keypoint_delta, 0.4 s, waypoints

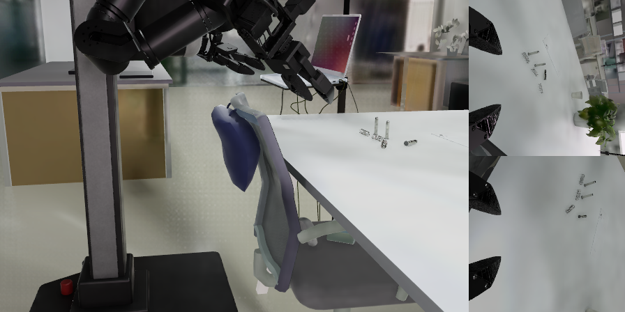R 194 152 1131, 60 70 39, 56 -1 -83, 61. L 82 131 1679, 81 38 -44, -51 11 -85, 71. Camera 333, 0 24 97, 100 0 0

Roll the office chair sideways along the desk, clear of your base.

R473530500469520492476520508 L467562428427475447482449403
